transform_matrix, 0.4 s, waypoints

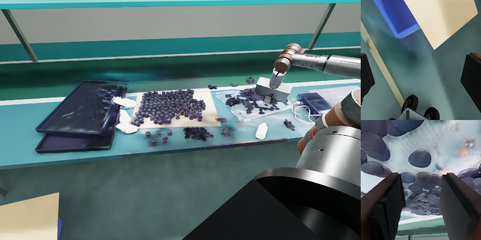R 466 -860 41, 17 -46 -87, 94 35 0, 27. L 563 459 -35, 24 2 -97, 64 -76 15, 72. Base. Head -35 43. Camera 138 -45 582, 59 -43 -68, -58 -81 0
right matrix: -0.300 0.939 0.172 0.466 0.816 0.345 -0.463 -0.860 -0.494 0.001 -0.870 0.041; gripper: 0.027
left matrix: 0.731 0.639 0.239 0.563 0.655 -0.755 0.015 0.459 0.190 0.145 -0.971 -0.035; gripper: 0.072
base: 0.000 0.000 0.000
head: -0.619 0.750

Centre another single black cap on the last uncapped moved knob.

right matrix: -0.301 0.938 0.171 0.466 0.816 0.346 -0.463 -0.861 -0.493 0.001 -0.870 0.029
left matrix: 0.731 0.639 0.238 0.563 0.655 -0.755 0.016 0.459 0.190 0.145 -0.971 -0.035
head: -0.616 0.750
